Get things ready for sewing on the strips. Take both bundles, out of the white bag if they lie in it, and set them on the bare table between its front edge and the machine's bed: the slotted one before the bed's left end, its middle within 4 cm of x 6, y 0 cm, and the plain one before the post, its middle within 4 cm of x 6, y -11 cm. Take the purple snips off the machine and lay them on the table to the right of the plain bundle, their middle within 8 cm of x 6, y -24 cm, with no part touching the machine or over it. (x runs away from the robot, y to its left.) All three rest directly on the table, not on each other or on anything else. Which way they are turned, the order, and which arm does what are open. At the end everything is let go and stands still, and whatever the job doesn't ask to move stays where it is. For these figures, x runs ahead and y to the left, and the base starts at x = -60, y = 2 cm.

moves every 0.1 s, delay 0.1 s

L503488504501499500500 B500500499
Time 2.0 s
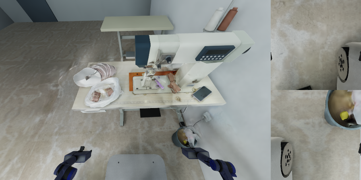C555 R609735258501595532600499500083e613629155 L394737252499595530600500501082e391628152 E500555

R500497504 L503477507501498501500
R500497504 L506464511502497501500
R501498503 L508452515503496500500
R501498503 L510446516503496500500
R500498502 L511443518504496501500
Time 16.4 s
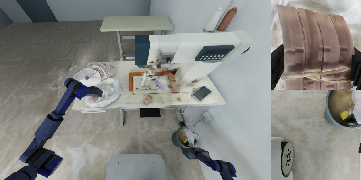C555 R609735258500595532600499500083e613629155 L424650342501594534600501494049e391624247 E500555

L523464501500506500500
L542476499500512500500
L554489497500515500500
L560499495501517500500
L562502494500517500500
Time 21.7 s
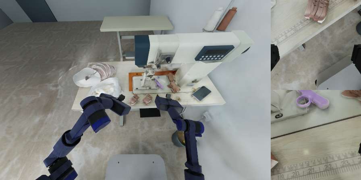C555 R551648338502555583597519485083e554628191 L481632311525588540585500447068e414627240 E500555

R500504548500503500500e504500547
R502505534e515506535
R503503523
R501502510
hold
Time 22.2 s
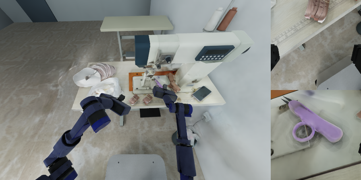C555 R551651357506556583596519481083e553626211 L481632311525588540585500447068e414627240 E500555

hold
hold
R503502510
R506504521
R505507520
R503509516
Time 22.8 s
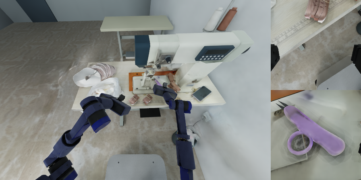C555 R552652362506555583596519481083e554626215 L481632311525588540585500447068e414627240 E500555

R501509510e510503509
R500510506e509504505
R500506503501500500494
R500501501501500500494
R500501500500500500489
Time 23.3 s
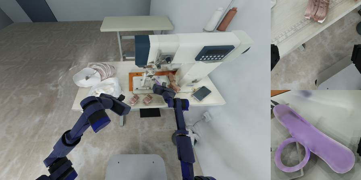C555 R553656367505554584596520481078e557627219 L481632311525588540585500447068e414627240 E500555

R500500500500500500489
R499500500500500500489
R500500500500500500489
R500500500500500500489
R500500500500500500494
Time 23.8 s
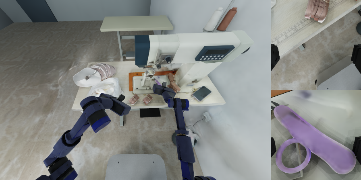C555 R553656367506554584596520481071e557627219 L481632311525588540585500447068e414627240 E500555

R500500500500500500509
R500500500500500500509
hold
hold
hold
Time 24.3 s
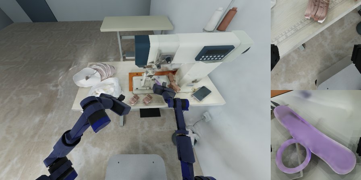C555 R553656367506554584596520481079e557627219 L481632311525588540585500447068e414627240 E500555

hold
R500502500
R500504499
R500503499499500500494
R500501500499500500494
R500500501500500500489
R500501500500500500489
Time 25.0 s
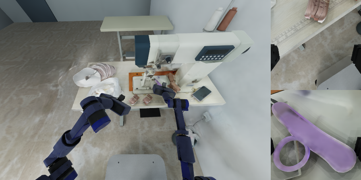C555 R553657366506555584596519481073e557627219 L481632311525588540585500447068e414627240 E500555

R500501500500500500489
R500500500500500500494
R502489494500500500494
R504478488500500500494
R505484469500499499504
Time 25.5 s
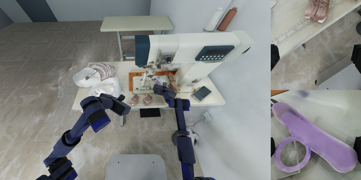C555 R554654365506555583596519480071e559628217 L481632311525588540585500447068e414627240 E500555

R506492452
R508499456499489497500
R512505466497480494500
R516505478497478493500
R514505486497477493500
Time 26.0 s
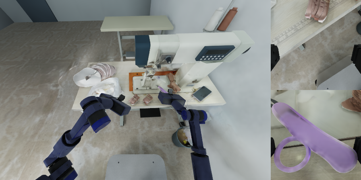C555 R558652345492558581599514500071e576636204 L481632311525588540585500447068e414627240 E500555

R515505489498477492500
R515505490498477493500
R513504491498481494500
R513503492498484494500
R508503495498489496500
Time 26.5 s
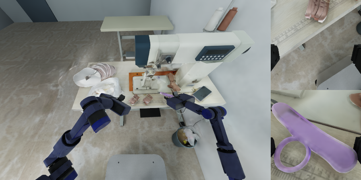C555 R565654339467564570591502542071e614638210 L481632311525588540585500447068e414627240 E500555

R506501498499493498500
R503500499500497499500
hold
hold
hold
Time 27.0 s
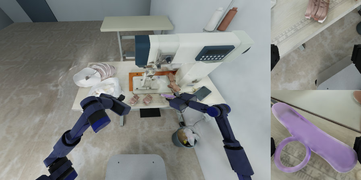C555 R567655338464565567588500548071e622636212 L481632311525588540585500447068e414627240 E500555

hold
R500507500
R500514500
R500515499
R500513499
R500507500500499500514
R500502500500499500511
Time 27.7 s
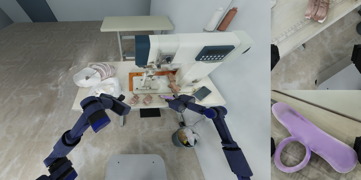C555 R567661338463565567588500548076e622636210 L481632311525588540585500447068e414627240 E500555

R500500500500500500506
hold
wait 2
R500489499
R500477498
R506471486500504500500
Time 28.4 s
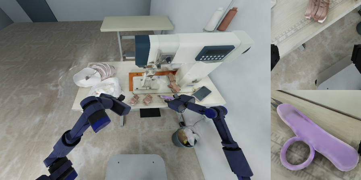C555 R566658337463565566588501548081e622637209 L481632311525588540585500447068e414627240 E500555

R511469475500509500500
R518474462500514500500
R522477453500517500500
R520482454500516500500
R518484462500514500500
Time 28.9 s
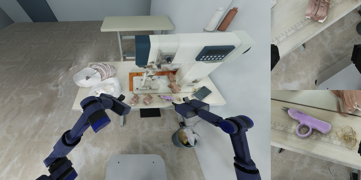C555 R576642318481565574597501524081e618638196 L481632311525588540585500447068e414627240 E500555

R513489473500510499500
R508493482500506500500
R504496491
R501499498
hold
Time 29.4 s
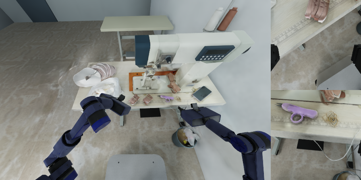C555 R580638310489564576599501514081e614638186 L481632311525588540585500447068e414627240 E500555

hold
hold
hold
hold
hold
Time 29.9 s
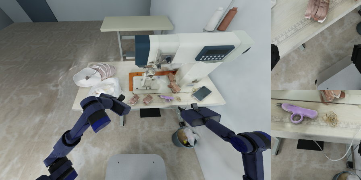C555 R580638310489564576599501514081e614638186 L481632311525588540585500447068e414627240 E500555

hold
hold
hold
hold
hold
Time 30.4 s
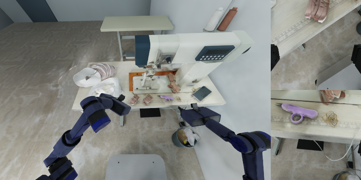C555 R580638310489564576599501514081e614638186 L481632311525588540585500447068e414627240 E500555

hold
hold
hold
hold
hold
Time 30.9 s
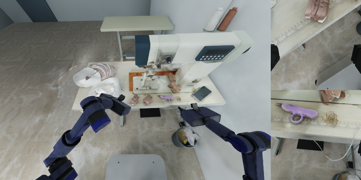C555 R580638310489564576599501514081e614638186 L481632311525588540585500447068e414627240 E500555

done
